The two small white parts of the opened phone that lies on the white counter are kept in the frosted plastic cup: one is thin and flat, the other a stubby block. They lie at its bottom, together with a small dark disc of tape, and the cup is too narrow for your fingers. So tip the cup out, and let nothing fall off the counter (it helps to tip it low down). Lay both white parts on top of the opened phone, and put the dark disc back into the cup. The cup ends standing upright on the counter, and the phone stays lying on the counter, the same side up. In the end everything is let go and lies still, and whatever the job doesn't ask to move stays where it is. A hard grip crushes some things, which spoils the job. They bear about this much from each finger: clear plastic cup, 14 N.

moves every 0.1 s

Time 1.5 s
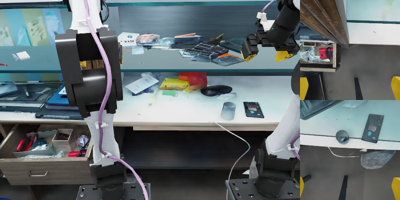C531 R592560418498588547600501502093 L459560416499588547600501501093

R500499509512506497500
R500499519524512495500
R496506518528515495500
R496503517529516495500
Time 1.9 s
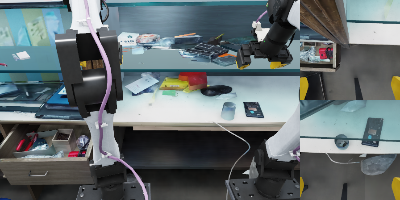C531 R590567419503584554600498498093 L459560416499588547600501501093

R498504517527517496500
R499509517525517497500
R499511516524517498500
R499510515524518498500
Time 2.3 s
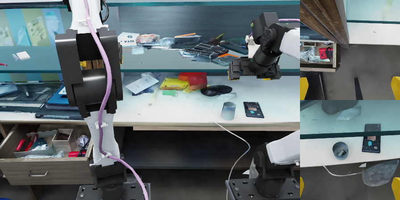C531 R586577420513574566599494487093 L459560416499588547600501501093

R498507516525518498500
R498507516526518499500
R499507514526518499500
R499507513526519500500
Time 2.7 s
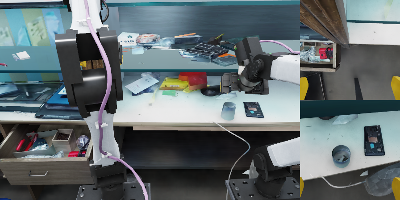C531 R582590422524562574596492475093 L459560416499588547600501501093

R499509515524518499495
R498514516522518499495
R499514516521517499495
R498512514522517499495
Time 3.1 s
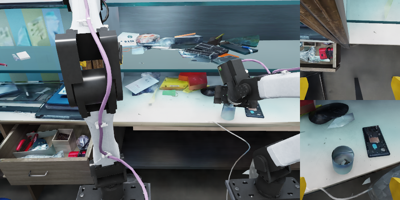C531 R580599424534552578593492465088 L459560416499588547600501501093

R498507513523516500495
R498502514524515501495
R499502514524515501495
R499504512522515500495
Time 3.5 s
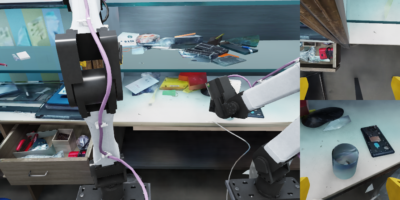C531 R578610427545540580588492454080 L459560416499588547600501501093

R499503510520513500500
R499500508518512500500
R500498508518511501500
R500499507517510501500
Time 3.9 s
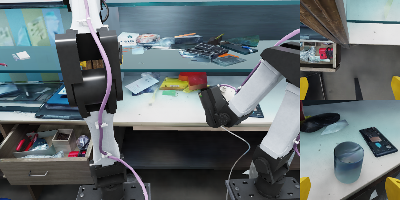C531 R576614429552531580585494447078 L459560416499588547600501501093

R500501507516510500500
R499501507514509499500
R499500506510507498500
R499498505507505498500
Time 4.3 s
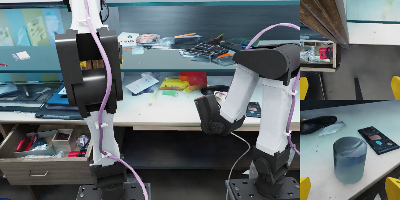C531 R576619431557523579581497442078 L459560416499588547600501501093

R499493505505504499500
R498493504504503499500
R498492504503503499500
R498493504503502499500
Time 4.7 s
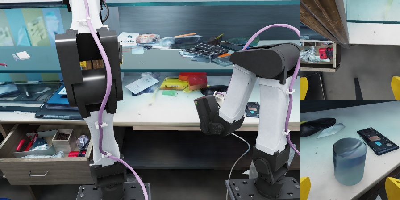C531 R576619431558522578581498441078 L459560416499588547600501501093

R498494504503502499500
R498494503502502499500
R498495502
R499497501
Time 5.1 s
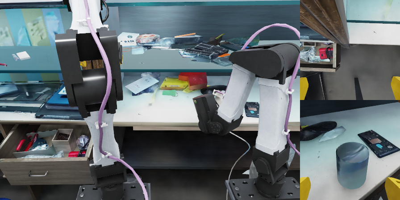C531 R576617432559520578580500440078 L459560416499588547600501501093

hold
R502501499
hold
hold
hold
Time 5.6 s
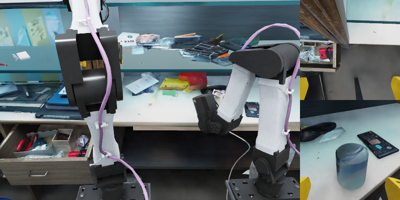C531 R576617432560519578579499439078 L459560416499588547600501501093

hold
hold
hold
hold
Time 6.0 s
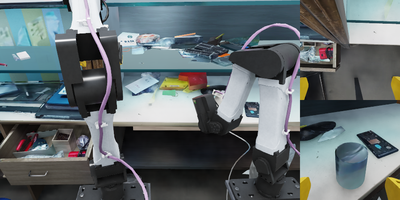C531 R576617432560519578579498439078 L459560416499588547600501501093

hold
R502502505502499501500
R504503510504497502500
R506505512505497502500
R508505512506497502500
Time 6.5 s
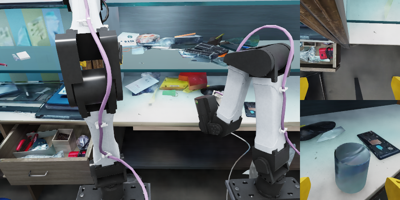C531 R577619434560518578579498439078 L459560416499588547600501501093

R509505515507497502500
R511506518508496501500
R512507520506496501500
R511506521505496501500
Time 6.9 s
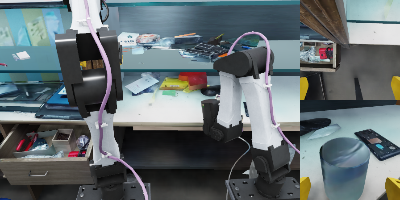C531 R583625437561517577579495439078 L459560416499588547600501501093

R507499523505496502500
R506499523504496502500
R503498515503497502495
R501498508503498501495
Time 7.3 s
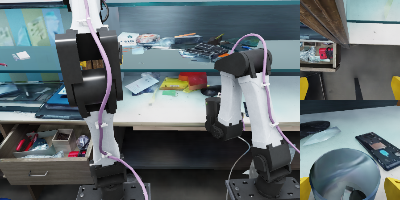C531 R586625442561516577579496438075 L459560416499588547600501501093

R498498503503498501495
R498498503503498501495
R498498503503498502495
R498498503503498502495
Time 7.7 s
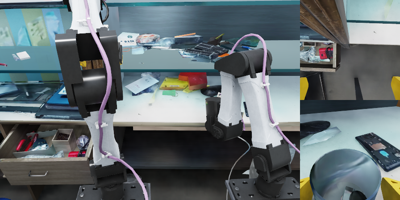C531 R586625442561516577579495439068 L459560416499588547600501501093

R498499503503498502495
R498499503503498502495
R498499503503498502495
R498499502502499502495
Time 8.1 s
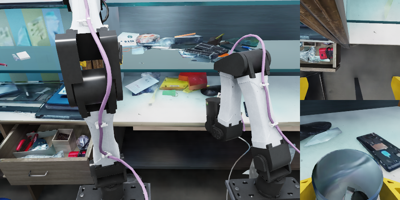C531 R586625443560515578579497439061 L459560416499588547600501501093

R499499502502499501495
R500499501501500501495
R500500501501500500495
R500500500500500500495
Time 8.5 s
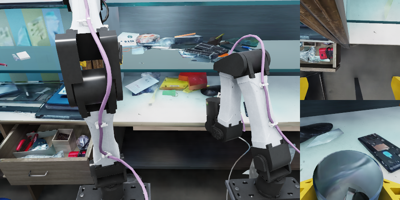C531 R585624443560514579580498440054 L459560416499588547600501501093

hold
hold
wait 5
R502493497495500498500
R503487494491500495500
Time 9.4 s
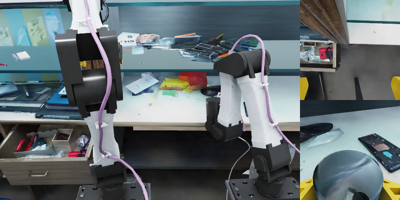C531 R585624443560514579580498440054 L459560416499588547600501501093

R490483496481498483500
R477483497473496471500
R468490498468493463500
R464491500466492461500
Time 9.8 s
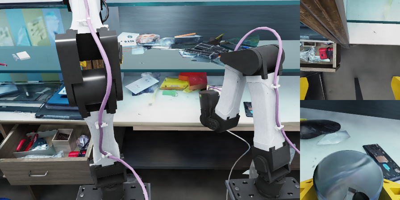C531 R578619445558518580580468449054 L459560416499588547600501501093

R469490500468492461500
R472487501470492461500
R473488501471491461500
R473489501472491460500
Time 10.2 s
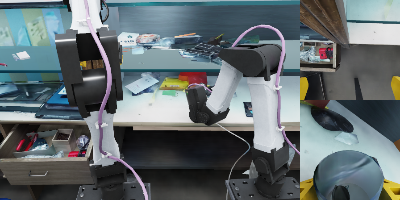C531 R567618447554521581567431473054 L459560416499588547600501501093

R476489501473490460500
R477489501474490461500
R480496500473489460500
R480501500473488460500
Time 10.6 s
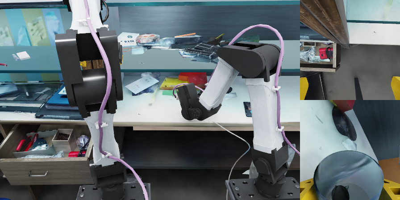C531 R560617449551523583544410498054 L459560416499588547600501501093

R482506500472487460500
R484510500472485459500
R487506500473485460500
R489499500475484462500
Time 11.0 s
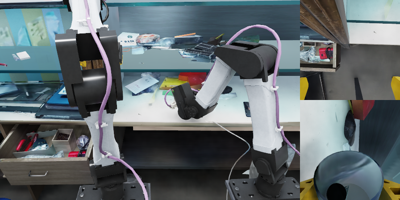C531 R556618449549526583503404528054 L459560416499588547600501501093

R489499500479487466500
R489502501482489470500
R489502501485491473500
R490503501485492475500
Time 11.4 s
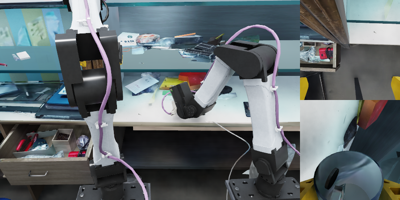C531 R554618450547527584474413543054 L459560416499588547600501501093

R492503499486493476500
R493500498487494477500
R492492498489494478500
R492485499490495479500
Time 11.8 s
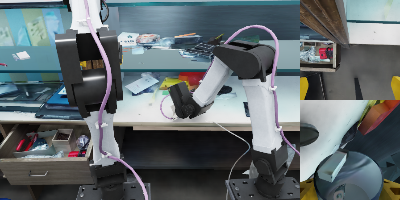C531 R552618451547528584456425550054 L459560416499588547600501501093

R493479498491495479500
R494474498491496478500
R494473497491496478500
R493470498492496478500
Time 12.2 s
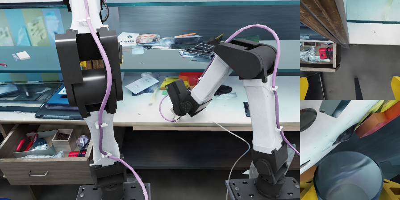C531 R550615451547529584439441554054 L459560416499588547600501501093

R493480500495497485500
R495492502498498492500
R497494501500499496500
R498495500
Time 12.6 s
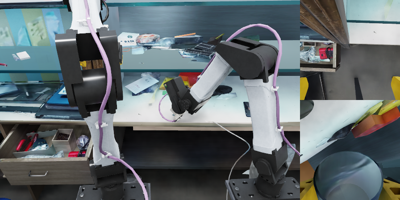C531 R549614452546528584433449554054 L459560416499588547600501501093

R497495500
R497495500
R497495499
R497495499
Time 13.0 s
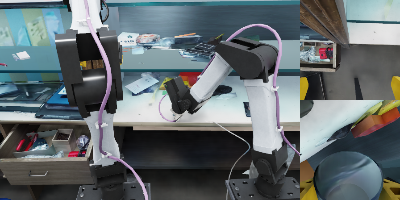C531 R549614452546528584433450554054 L459560416499588547600501501093

R498495500
R498496499
R499499500512506516500
R499503500523512532500
